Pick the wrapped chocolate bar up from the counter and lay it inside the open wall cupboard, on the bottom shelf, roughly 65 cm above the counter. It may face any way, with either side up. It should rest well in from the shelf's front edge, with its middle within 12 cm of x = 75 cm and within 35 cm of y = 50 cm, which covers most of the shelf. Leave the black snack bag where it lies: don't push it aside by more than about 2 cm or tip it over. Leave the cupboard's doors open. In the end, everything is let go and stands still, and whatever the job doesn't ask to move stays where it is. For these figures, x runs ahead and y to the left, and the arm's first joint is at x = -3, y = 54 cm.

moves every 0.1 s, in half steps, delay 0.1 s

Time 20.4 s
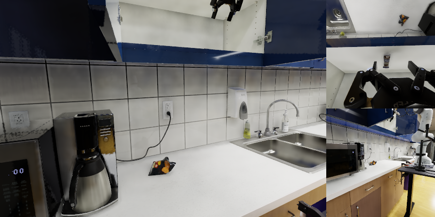C507 R570425445480585548408500461086e594426308

hold
hold
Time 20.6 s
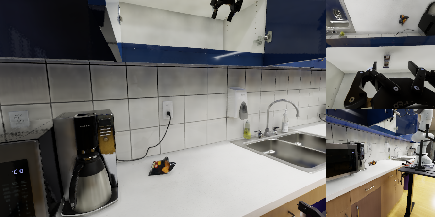C507 R570426446480586548408500461086e594426309

R498498501
R497498499
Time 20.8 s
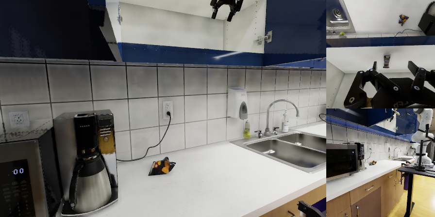C507 R570425446480585548408500461086e594426309

done
